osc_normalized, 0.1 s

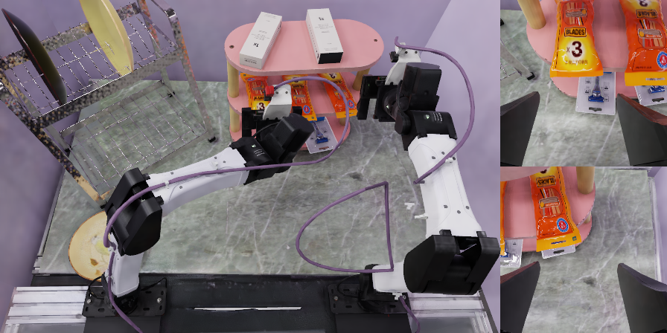R 402 -321 300, 86 0 -52, 1 -100 0, 87. L 383 -51 248, 95 6 -29, 6 -100 -2, 87. Camera -176 11 958, 52 -2 -85, -2 -100 1

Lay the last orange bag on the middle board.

[0.000, 0.000, 0.000, 0.000, 0.000, 0.000, -0.99, -0.036, -0.003, 0.001, 0.000, 0.005, -0.001, -1.00]
